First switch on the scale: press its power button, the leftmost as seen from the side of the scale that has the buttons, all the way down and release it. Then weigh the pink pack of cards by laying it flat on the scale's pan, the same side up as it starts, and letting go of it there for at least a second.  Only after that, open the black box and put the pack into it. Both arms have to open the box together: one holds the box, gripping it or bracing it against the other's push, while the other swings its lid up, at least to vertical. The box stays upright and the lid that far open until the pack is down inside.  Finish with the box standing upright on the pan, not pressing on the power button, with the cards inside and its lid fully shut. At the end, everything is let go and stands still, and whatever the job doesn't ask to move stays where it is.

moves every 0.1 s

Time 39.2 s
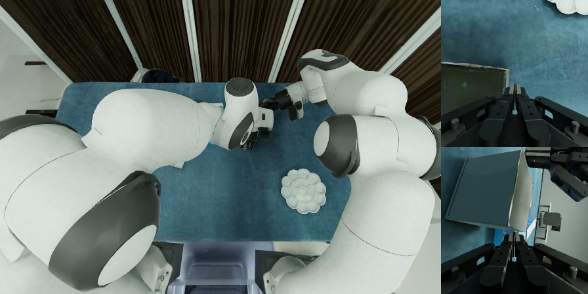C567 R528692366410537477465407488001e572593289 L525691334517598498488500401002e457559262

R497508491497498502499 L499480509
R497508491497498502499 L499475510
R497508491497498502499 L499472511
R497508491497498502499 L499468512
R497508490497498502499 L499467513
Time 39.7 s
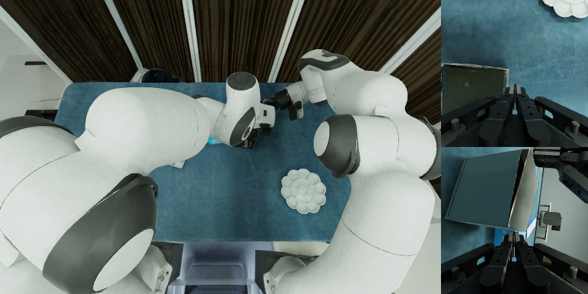C567 R528692366410537478465407488001e572593289 L526687334517599496488498401002e456559261

R497508490497498502499 L499466515
R497508489497498502499 L499466517
R497508489497498502499 L498468517
R497508489497498502499 L497470519
R496508489497498502499 L496472520
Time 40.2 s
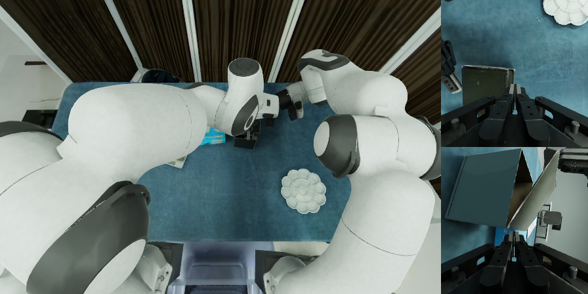C567 R528692367410538478464407487001e572593289 L527678338517598497488499401002e455557259

R496508489497497502499 L496474521
R496508489497497502499 L497476523
R496508490497497502499 L497478525
R497508491497497502499 L497481526
R497508492497497502499 L498484527
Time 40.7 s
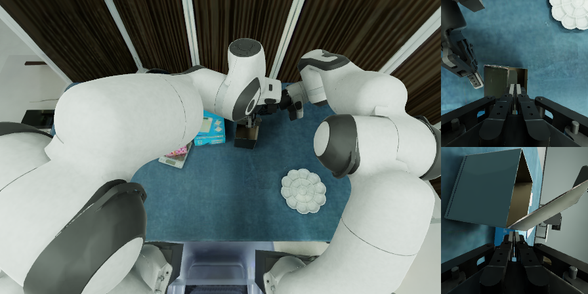C567 R528692367410537478465407487001e572593289 L527669346518598500489502401002e454557259

R497508493497497502499 L499488528
R498509494497498502499 L501492528
R498509495497498501499 L504496528497500501499
R498510495497498501499 L506499528497500501499
R498510493497498501499 L507501526497501501499
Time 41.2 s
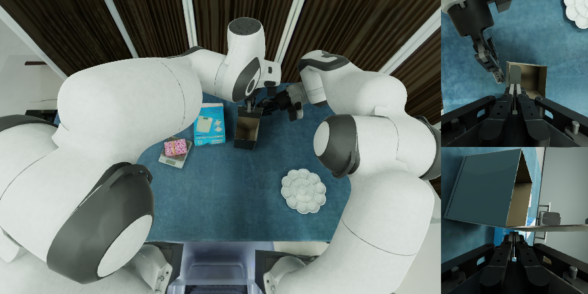C567 R528692366410536477466407488001e572593289 L526665357517599501490503401002e455559263

R498511491497498501499 L507502524497501500499
R498512490497498501499 L506503519497501500499
R498512488497498501499 L505503516497501500499
R498512492498498501499 L505504511497501500499
R499511497 L505504508497501500499
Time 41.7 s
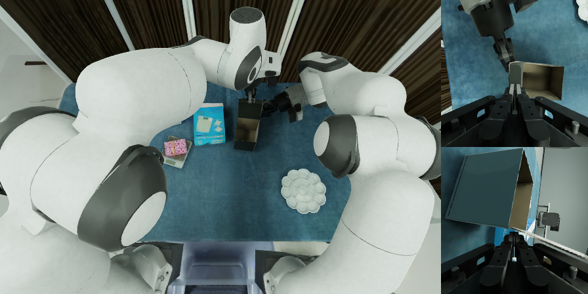C567 R527693364410536477466407488001e572593289 L527666365517599501491503400002e457563269

R501508509 L505503507497501500499
R502507520 L504504506497502500499
R503506531 L504504507497502500499
R504506536497499500499 L504504506497502499499
R504508535496499500499 L504503505497502499499
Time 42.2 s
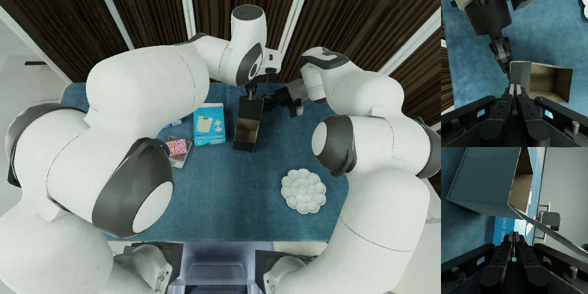C567 R528692371410536478466407486001e572596291 L528667369516599501491502400002e458566272

R503510526496499501499 L503502502497502499499
R502511521496498501499 L503502500497502499499
R502511518496498501499 L503501499498502500499
R503509518496499501499 L502501498498502500499
R503508517496499500499 L503500499498502499499
